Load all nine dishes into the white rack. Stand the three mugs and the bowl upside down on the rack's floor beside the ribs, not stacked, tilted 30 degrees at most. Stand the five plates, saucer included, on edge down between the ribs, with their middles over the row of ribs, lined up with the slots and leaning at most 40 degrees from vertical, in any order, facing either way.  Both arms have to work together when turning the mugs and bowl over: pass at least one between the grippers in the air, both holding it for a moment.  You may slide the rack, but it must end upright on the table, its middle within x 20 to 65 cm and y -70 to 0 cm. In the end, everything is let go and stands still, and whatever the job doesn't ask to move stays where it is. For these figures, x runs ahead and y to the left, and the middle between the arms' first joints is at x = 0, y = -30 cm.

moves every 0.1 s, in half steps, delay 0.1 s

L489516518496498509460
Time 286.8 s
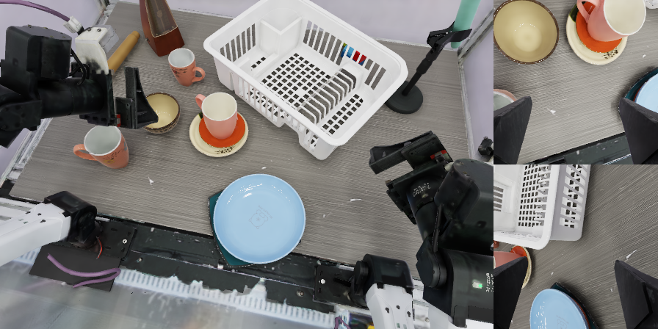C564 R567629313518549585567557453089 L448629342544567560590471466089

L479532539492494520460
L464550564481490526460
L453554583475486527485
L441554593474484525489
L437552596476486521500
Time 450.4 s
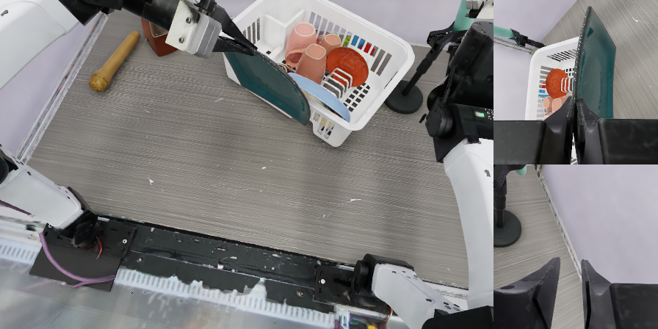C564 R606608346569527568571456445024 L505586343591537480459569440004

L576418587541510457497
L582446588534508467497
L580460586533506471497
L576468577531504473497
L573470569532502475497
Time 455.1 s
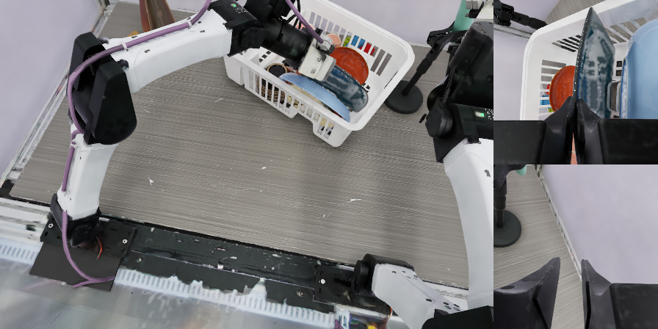C564 R606608346569527568571456445024 L547629372589543489459570442004

L478516484498500502497
L478502482
L478500484
L480500483
L480500483497500505497
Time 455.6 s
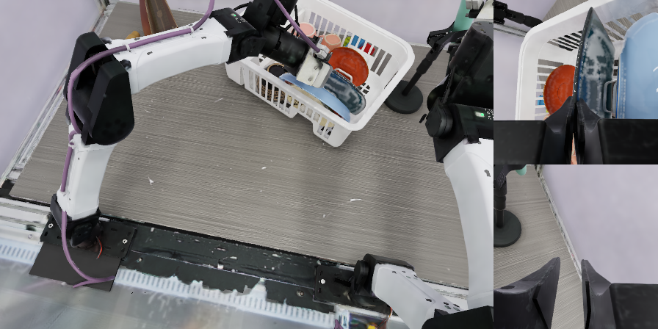C564 R606608346569527568571456445024 L547631372590542489460571443004

L480500483
L478500484495500505497
L481500485495500505497
L485500487495500505497
L487502488493500504497
L490506490493500504497
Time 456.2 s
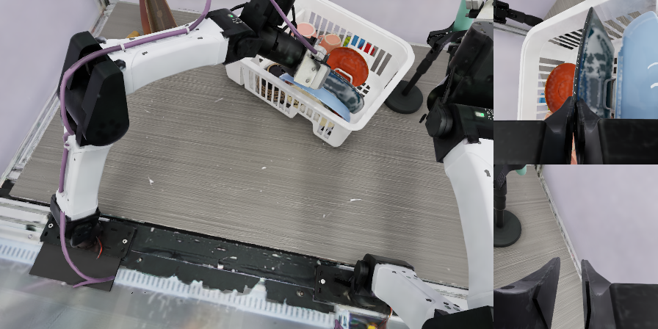C564 R606608346569527568571456445023 L545630371590542491460572444004

L494508489491500504497
L494510491491500504497
L496510491491500504497
L496510491491500504497
L496510491491500504497
L496510491491500504497
L496508491493500504497
L496510491493502504497
L496510493493502504497
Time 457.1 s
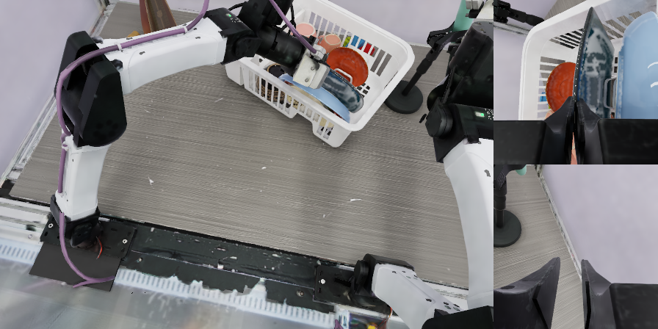C564 R606608346569527568571456445023 L545630371590542491460572443004

L496510493494502503497
L499510494494502503497
L499510494494502503497
L499510494494502503497
L499510494
L499508494
L499508496
L499508496
L501508496
L501506496
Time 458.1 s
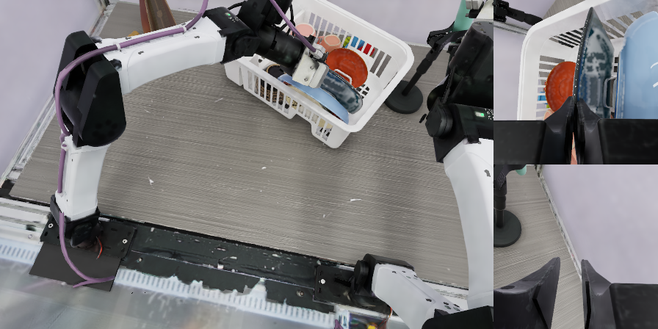C564 R606608346569527568571456445023 L545630371590543490460571442004

L503504495
L503504495
L504504497
L504504497
L504504497
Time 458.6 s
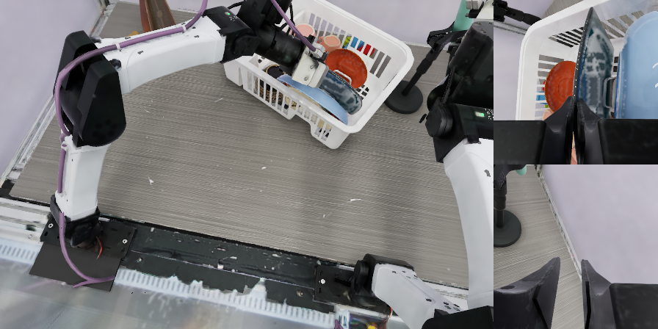C564 R606608346569527568571456445023 L544630370590543490459571442004

L504504497
L504504497
L504504497
L504504497
L502500498498502502497
L499496496497502505497
L501484496
L502478500
